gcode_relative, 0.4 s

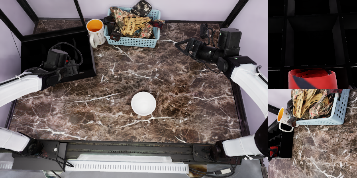R 424 -239 202, 54 69 -48, 18 -65 -73, 95. L 389 315 72, 62 15 -77, 23 -97 -1, 78. Camera -6 -36 824, 36 1 -93, 3 -100 0

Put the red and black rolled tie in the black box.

T2 G91 G1 X0.6 Y-0.7 Z-0.4 A-0.2 B-0.1 C-0.1 S77.9
